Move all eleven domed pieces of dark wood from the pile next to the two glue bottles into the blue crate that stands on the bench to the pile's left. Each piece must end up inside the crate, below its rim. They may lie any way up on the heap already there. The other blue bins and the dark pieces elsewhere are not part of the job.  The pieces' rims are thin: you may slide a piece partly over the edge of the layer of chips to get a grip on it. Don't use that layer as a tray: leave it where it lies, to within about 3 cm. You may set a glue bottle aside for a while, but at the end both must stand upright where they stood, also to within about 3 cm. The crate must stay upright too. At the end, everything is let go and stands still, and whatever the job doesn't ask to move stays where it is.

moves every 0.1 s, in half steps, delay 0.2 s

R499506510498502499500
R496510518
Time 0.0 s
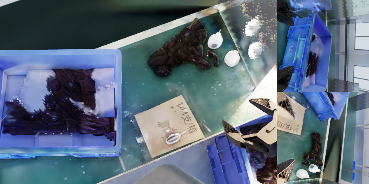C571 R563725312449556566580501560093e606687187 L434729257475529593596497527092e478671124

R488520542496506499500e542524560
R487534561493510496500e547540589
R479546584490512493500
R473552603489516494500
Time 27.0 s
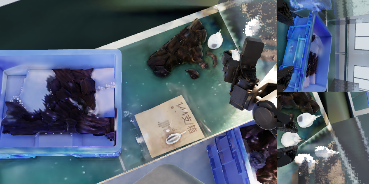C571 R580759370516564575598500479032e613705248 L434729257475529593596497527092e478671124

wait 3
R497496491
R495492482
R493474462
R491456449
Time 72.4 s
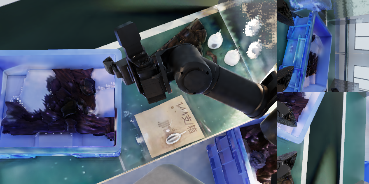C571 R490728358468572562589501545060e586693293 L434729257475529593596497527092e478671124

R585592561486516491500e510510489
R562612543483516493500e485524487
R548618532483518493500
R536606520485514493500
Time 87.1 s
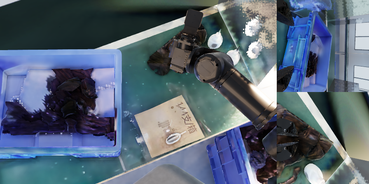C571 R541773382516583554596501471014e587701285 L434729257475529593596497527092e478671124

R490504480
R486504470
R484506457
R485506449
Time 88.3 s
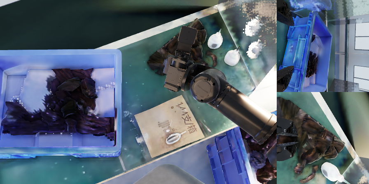C571 R536772369516583554596500471014e591705278 L434729257475529593596497527092e478671124

R499478496500482500540e522492497
R500494487500464500540
R509504478499444497540
R507504471499430497530
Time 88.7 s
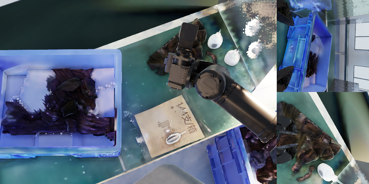C571 R535768368505583556600501490046e598700279 L434729257475529593596497527092e478671124

R512504470501434498519
R511504472501440498510
R509506478499458497500
R510504489501474496500e518482497
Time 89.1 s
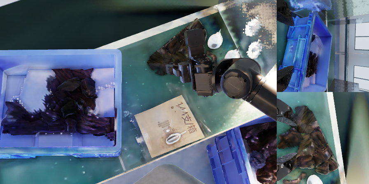C571 R535769363480583553595502533069e609692279 L434729257475529593596497527092e478671124

R502500494501488498500e505498497
R501500496
hold
hold
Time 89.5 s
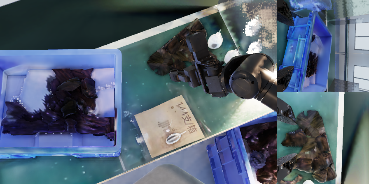C571 R537769361476583551590500543070e613689279 L434729257475529593596497527092e478671124

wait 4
R500506500500494500491
R498512499500490500491
R502526501501488498493
R501538498501488498500
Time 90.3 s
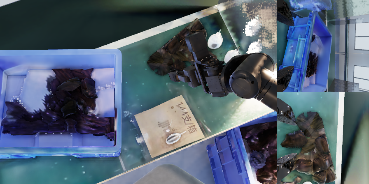C571 R536770361474583550589500546064e613689279 L434729257475529593596497527092e478671124

R501534496498494499500
R501526496
R501512503500500500472
R502506501500500500472
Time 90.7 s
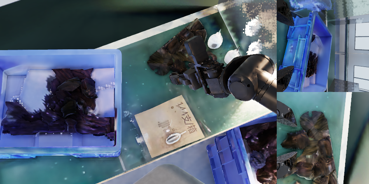C571 R536776361472583548586500550059e612689279 L434729257475529593596497527092e478671124

R500502500500498500478
R503502499501498498484
R504502501501500498484
R502502501501500498484
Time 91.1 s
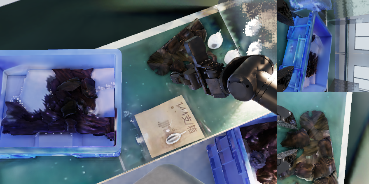C571 R535776361471583548586501551050e612690279 L434729257475529593596497527092e478671124

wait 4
R503498499
R503494499
R500474500
R496456499
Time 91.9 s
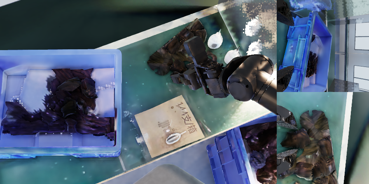C571 R536776361472583548586499551050e612689279 L434729257475529593596497527092e478671124

R479428500505500504490
R461410496506500506490
R433398485508500507490
R420390481512500508490
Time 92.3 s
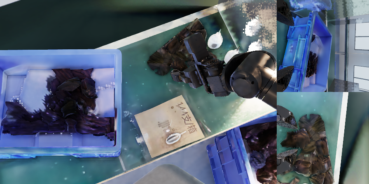C571 R532762359472582550586499550050e613687280 L434729257475529593596497527092e478671124

R404386473513498511490e473526504
R407388474511498510490e462532509
R396396471511500512490
R392406471513500511490
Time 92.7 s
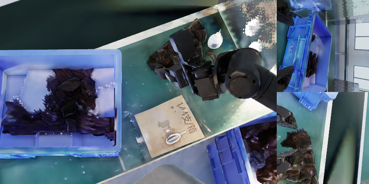C571 R517744354468577555586499550050e608690282 L434729257475529593596497527092e478671124

R376432460508498507490
R369452456
R362474453
R363486456
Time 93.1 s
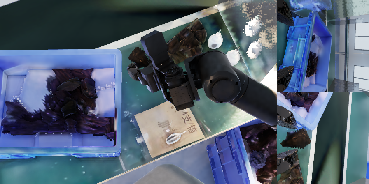C571 R494730348467572561587499549050e591697286 L434729257475529593596497527092e478671124

R365496455
R365496455
R366498453497498501490
R365498455
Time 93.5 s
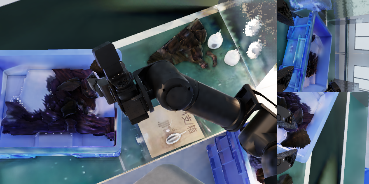C571 R467728339466572560587499550050e567701288 L434729257475529593596497527092e478671124

R373520457
R379540459499500497490
R416584469e440490485
R444608478496498499490e471498486
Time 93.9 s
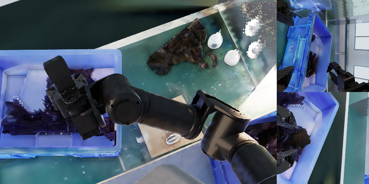C571 R441732331466573560587500549050e546701286 L434729257475529593596497527092e478671124

R482612492
R488594492
R492562493
R498540493
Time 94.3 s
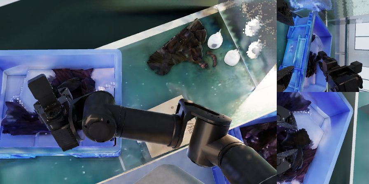C571 R433752328466573559587500550050e540701283 L434729257475529593596497527092e478671124

R497516497498500499514e497492510
R499506497498500499514e498490512
R499498504500500500511
R501500503500500500505
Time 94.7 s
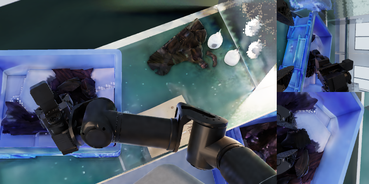C571 R432757327466574558586500550058e539701282 L434729257475529593596497527092e478671124

hold
hold
hold
hold
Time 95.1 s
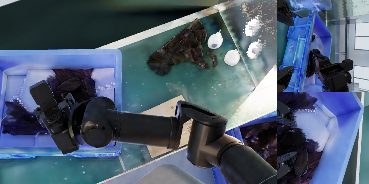C571 R433757327467574558586500550062e539700283 L434729257475529593596497527092e478671124

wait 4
R502488501
R504476501
R508444507
R515420511502502501500
R537398522503502503500e536476543
R558392529503500503500e557472552
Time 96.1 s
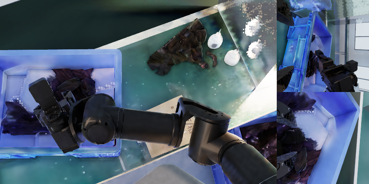C571 R435748328467574558587499550062e542699286 L434729257475529593596497527092e478671124

R593422551506502502500
R614454556503504503500
R634488560502508501500
R633496557502506501500
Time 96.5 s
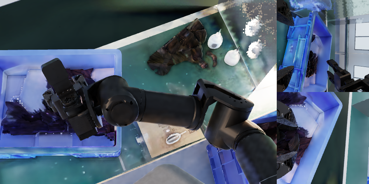C571 R452732336466573559587500549062e556695293 L434729257475529593596497527092e478671124

R631500555500504500500
R633498557500506500500
R633498557502506501500e609486481
R635500556502506501500e608484472
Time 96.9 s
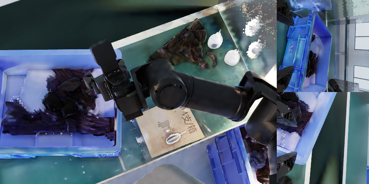C571 R482732348468573561589500546062e583693293 L434729257475529593596497527092e478671124

R635506556502508501500
R637512559503508499500
R631530555503508499500
R630544554503512499500
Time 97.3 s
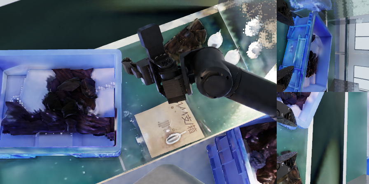C571 R508733360470571563591501542062e603687287 L434729257475529593596497527092e478671124

R623568548503514499500e558492451
R617584546504516499500e544504449
R613594541502516501500
R610596537503514499500
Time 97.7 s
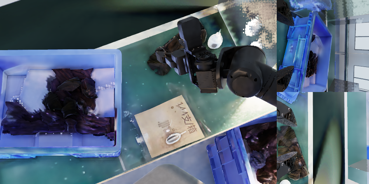C571 R528744369474569568594501535062e615684281 L434729257475529593596497527092e478671124

R595582533503514499500
R579572523503512499500
R552550515501508498500
R532536504
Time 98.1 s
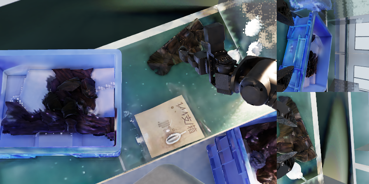C571 R547759377480566572596501526062e618685275 L434729257475529593596497527092e478671124

R511514504e497512491
R508508501e499512491
hold
hold
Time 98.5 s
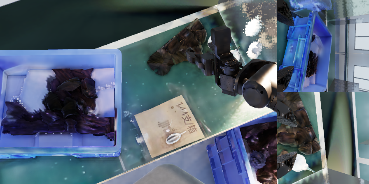C571 R551763377481567572597500525062e618687274 L434729257475529593596497527092e478671124

hold
hold
R501504504502500501460
R499508510502500501460
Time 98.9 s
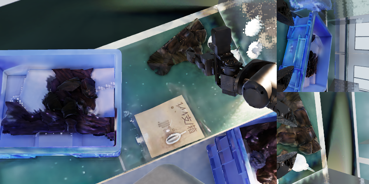C571 R551763378482567572597500525062e618687273 L434729257475529593596497527092e478671124

R497522516500500500463
R495530522500500500481
R496538520498500499492
R498540514
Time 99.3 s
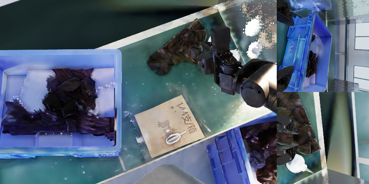C571 R550767381481567572597500525020e616690274 L434729257475529593596497527092e478671124

R498530508
R499520502
R501510496
R504510489
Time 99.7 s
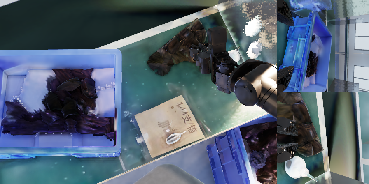C571 R550772383481567572597500525018e612693275 L434729257475529593596497527092e478671124

R506510475
R510510463498502499500
R512512449
R515510442
